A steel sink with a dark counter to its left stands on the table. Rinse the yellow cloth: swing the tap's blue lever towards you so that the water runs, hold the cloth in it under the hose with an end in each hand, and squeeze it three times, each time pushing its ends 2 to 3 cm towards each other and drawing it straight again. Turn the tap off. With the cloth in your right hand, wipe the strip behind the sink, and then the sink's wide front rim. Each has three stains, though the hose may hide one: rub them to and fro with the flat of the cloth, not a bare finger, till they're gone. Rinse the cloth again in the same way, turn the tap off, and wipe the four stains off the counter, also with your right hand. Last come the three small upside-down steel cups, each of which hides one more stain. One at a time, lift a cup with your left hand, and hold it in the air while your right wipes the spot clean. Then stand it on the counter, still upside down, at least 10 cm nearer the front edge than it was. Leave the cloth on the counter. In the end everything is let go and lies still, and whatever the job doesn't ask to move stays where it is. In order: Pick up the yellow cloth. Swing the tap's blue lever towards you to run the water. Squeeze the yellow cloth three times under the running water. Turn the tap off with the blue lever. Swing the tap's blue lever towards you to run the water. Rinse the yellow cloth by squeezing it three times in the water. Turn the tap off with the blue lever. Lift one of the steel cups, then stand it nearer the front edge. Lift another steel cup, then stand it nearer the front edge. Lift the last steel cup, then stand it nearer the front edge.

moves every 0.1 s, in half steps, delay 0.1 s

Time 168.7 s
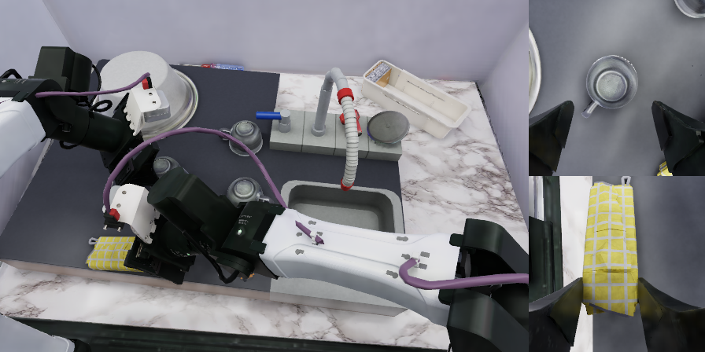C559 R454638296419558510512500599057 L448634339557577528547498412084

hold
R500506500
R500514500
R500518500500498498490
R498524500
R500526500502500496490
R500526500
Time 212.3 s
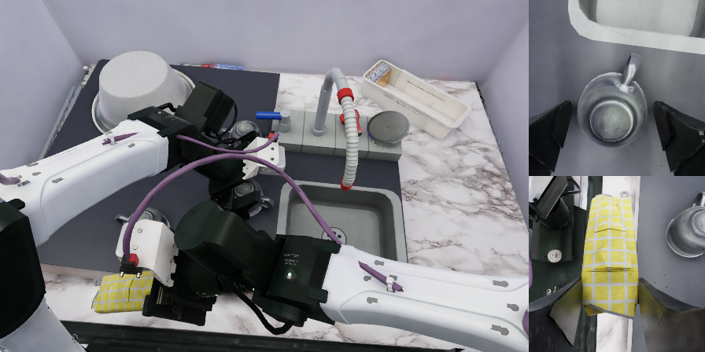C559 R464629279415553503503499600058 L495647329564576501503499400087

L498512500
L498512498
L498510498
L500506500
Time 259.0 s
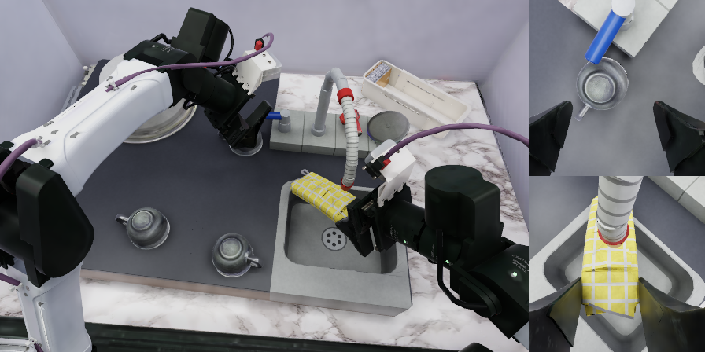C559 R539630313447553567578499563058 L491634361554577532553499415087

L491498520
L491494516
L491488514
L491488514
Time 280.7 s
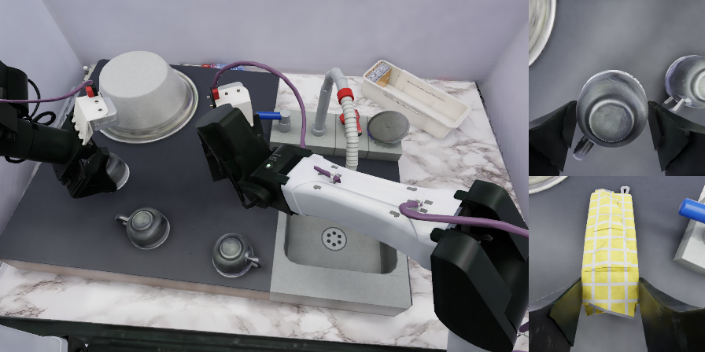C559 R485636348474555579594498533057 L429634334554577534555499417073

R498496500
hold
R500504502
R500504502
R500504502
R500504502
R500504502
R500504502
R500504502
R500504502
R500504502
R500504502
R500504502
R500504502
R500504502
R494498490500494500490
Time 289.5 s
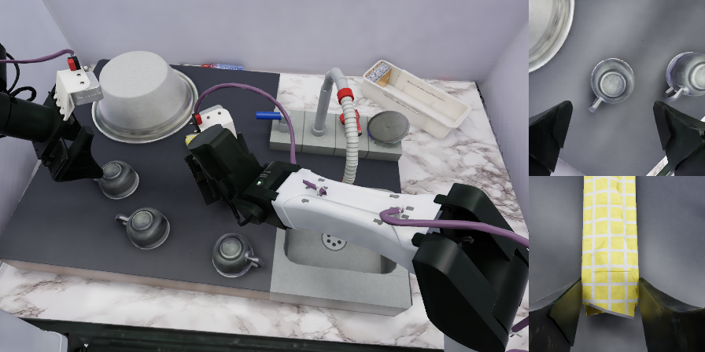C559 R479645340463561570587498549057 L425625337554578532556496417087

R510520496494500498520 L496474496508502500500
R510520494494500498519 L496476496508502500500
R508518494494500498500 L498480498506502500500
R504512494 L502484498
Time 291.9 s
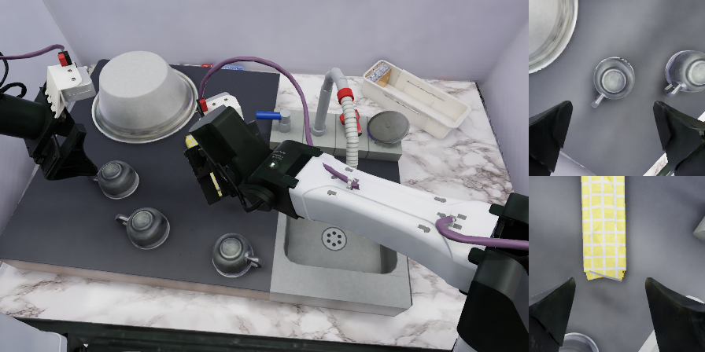C559 R484634335466568565587498549076 L424621337554577534555498416087

R498428494512502507500
R498430496512502507500
R498430498512502507500
R498430498512502507500
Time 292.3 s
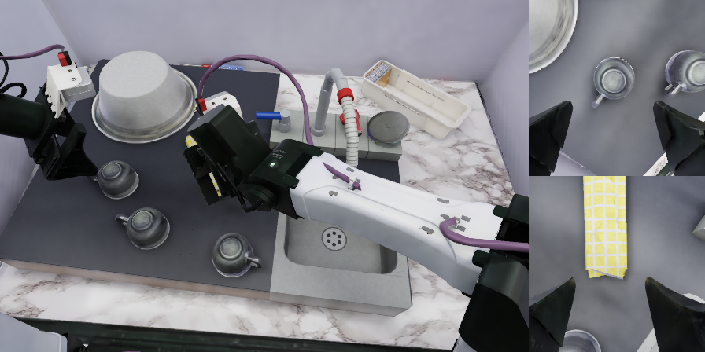C559 R484633334466568565587497549076 L424621337554577534555498416087

R498434500510502507500
R498452502508502508500
R502482502
R502510500
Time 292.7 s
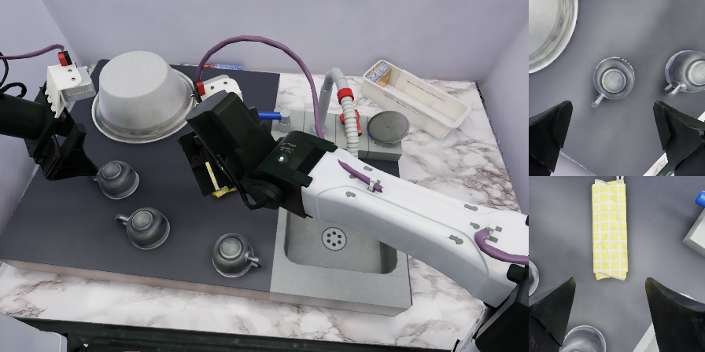C559 R484623334463562569588499548076 L424621337554577534555498417087

R500522500
R500522498
R500522498
R500522498
R500520498
R500520498
R500520498
R500520498
R498516500
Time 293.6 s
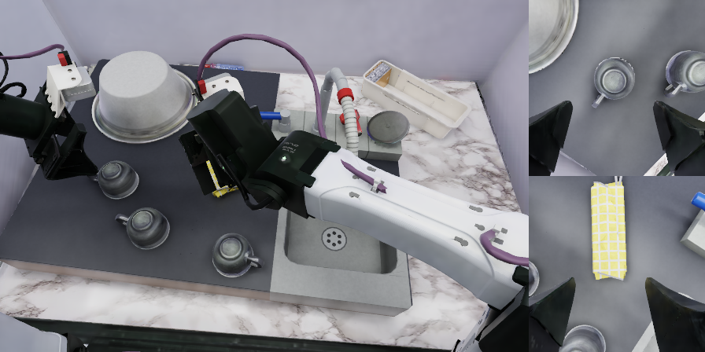C559 R484623334463562570588499547076 L424621337554577534555498417087

R498510500
hold
hold
R498496500
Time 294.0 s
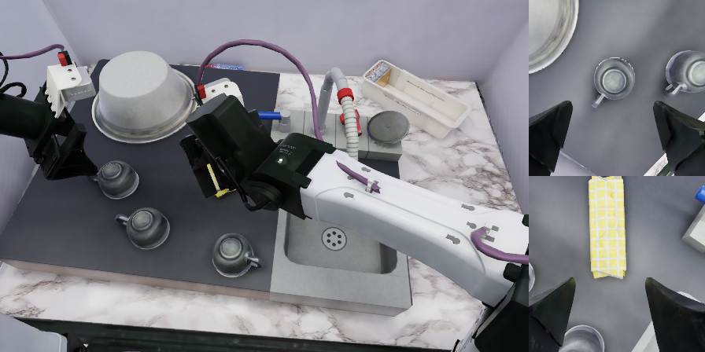C559 R484625334464563569588498547076 L424621337554577534555498417087

R498496500
R498496500
R498496500
R498496500
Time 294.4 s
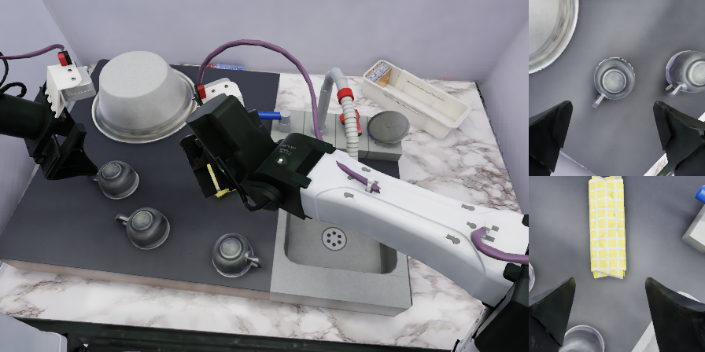C559 R484625334464563569588498547076 L424621337554577534555498417087

R498496500
R498496500
R498496500
R498496500
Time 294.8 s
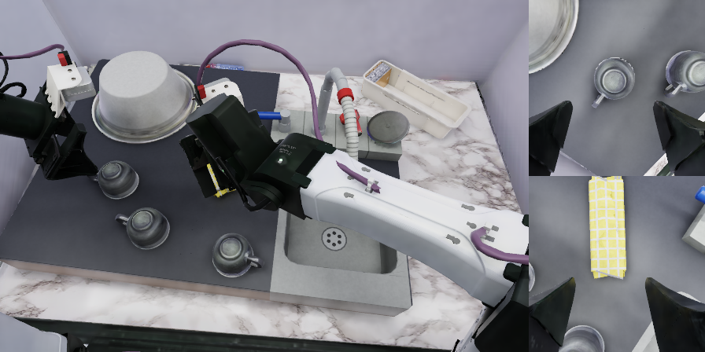C559 R484625334464563569588498547076 L424621337554577534555498417087

hold
hold
hold
hold
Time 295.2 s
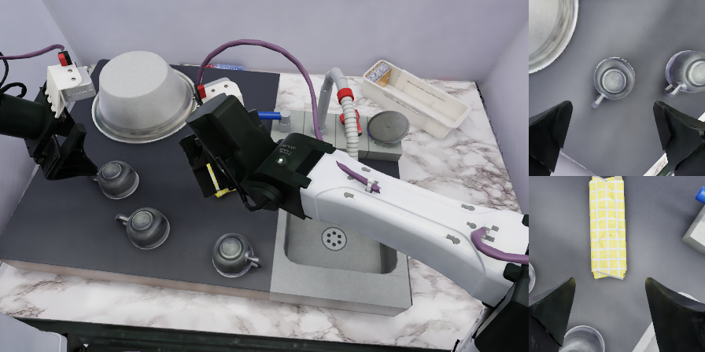C559 R484625334464563569588498547076 L424621337554577534555498417087

done
